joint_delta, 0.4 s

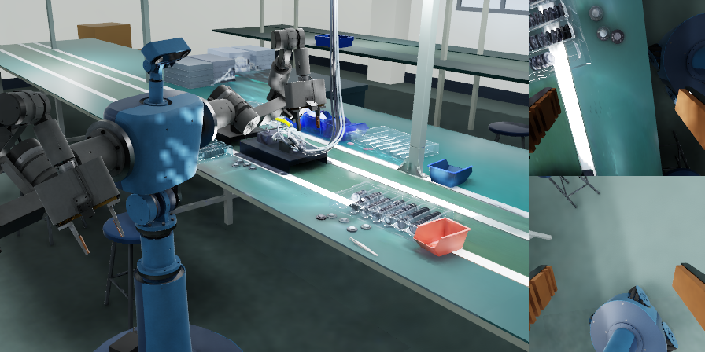R joints -120 5 115 -80 113 62, 318 -485 303, 49 3 -87, -54 -77 -33, 68. L joints -64 4 -114 -122 127 -11, 265 485 306, 19 -9 -98, -51 -86 -2, 68. Base. Camera 1140 -1195 815, -50 80 -34, 85 53 0

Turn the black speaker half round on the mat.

L631530497572419325500 B500500500
